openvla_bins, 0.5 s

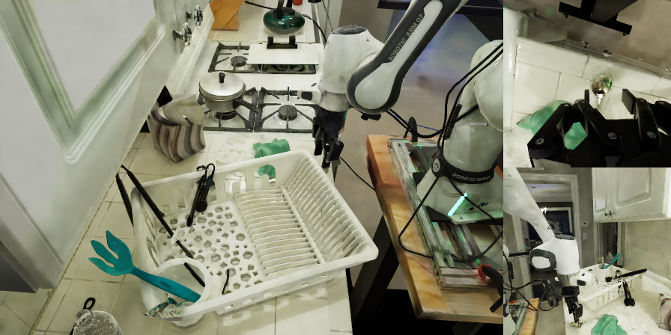R 192 -25 931, -4 77 63, 22 63 -75, 54. Camera 684, 0 -73 -68

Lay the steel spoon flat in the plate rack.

128 129 129 128 128 128 159
